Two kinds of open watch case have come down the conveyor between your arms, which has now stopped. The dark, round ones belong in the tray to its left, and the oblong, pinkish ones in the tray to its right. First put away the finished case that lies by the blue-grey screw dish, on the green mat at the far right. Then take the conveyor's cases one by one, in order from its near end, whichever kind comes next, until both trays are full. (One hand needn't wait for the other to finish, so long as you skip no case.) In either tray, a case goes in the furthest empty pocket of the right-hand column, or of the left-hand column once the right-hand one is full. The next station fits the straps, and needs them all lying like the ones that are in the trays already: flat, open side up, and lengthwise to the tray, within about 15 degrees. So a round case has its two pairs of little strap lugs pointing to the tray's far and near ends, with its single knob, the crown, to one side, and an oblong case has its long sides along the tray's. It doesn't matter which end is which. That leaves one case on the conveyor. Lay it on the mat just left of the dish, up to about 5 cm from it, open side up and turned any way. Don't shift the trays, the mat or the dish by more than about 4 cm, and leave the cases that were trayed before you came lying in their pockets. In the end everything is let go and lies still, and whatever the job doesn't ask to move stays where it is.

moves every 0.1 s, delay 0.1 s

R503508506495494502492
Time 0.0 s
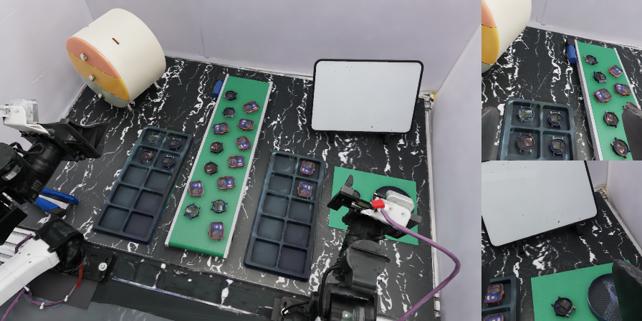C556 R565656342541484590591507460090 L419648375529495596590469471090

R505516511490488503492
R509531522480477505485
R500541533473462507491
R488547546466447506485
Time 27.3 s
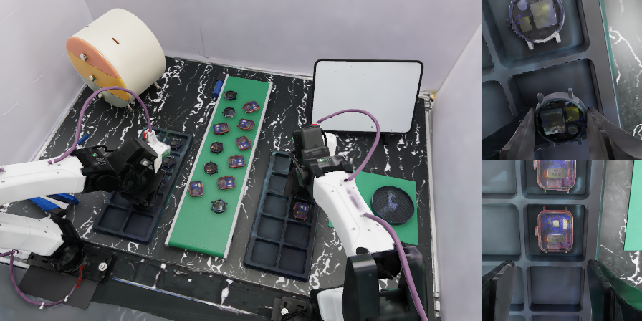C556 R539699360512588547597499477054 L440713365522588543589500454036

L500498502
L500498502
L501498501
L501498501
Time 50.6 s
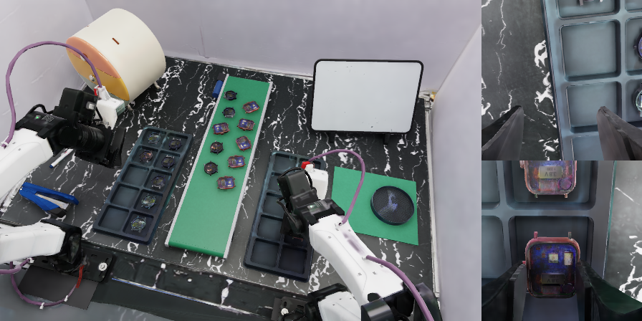C556 R535711343513587547597498477036 L417694382518585549594500466053

hold
hold
hold
hold
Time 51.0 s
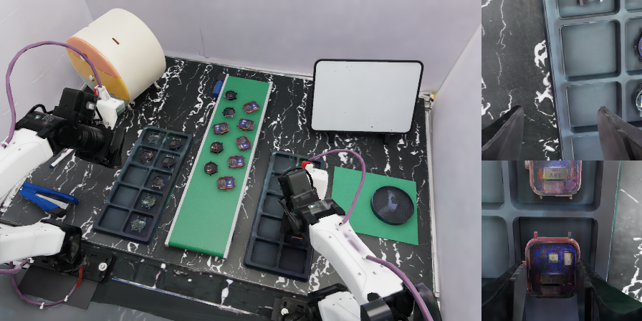C556 R535711344511587547597500477036 L417694382518585549594500466053

hold
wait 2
R501506500
R501511501
R500516501
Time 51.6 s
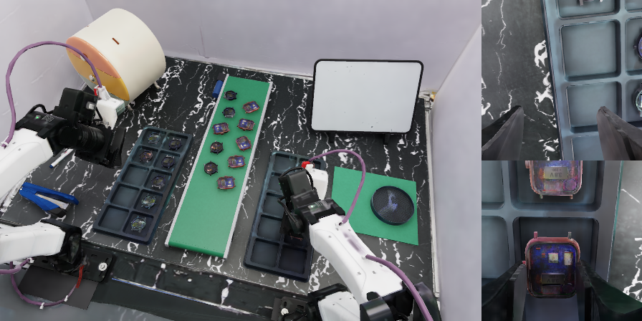C556 R535712343511588547597500477036 L417694382518585549594500466053

R500516502
R499511504
R498507505
R498502506
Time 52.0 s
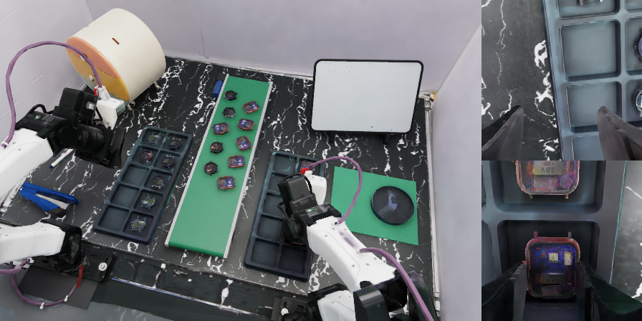C556 R535718342512589545597499477036 L417694382518585549594500466053

R498500505
R499499503
R499499502
hold
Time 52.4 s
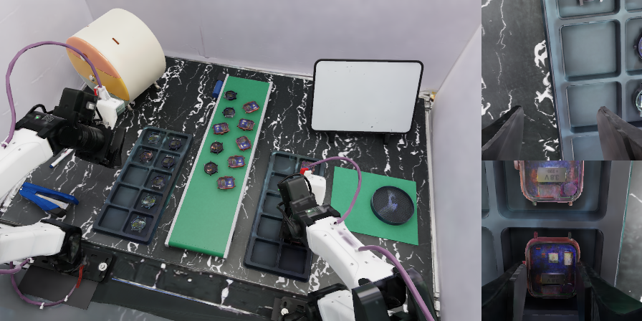C556 R535718343511588546597500477036 L417694382518585549594500466053

hold
hold
R500499501500500500514
R500499501500500500509
